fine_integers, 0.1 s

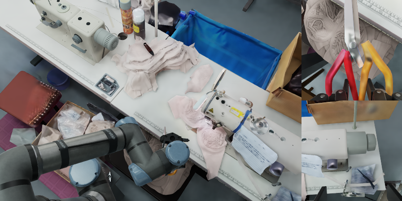R 374 -369 432, 49 -1 -87, 0 -100 1, 88. L 224 82 110, 1 10 -100, 56 -82 -8, 30. Camera 10 -6 1208, 34 27 -90, 62 -79 0
37400,-36918,43210,30288,-19,7996,8755,22425,8217,10995,-29167,-8939,-585,3019

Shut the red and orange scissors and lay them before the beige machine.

37401,-36922,43211,30287,-20,7996,8760,29750,13551,11099,-28657,-11130,-203,45
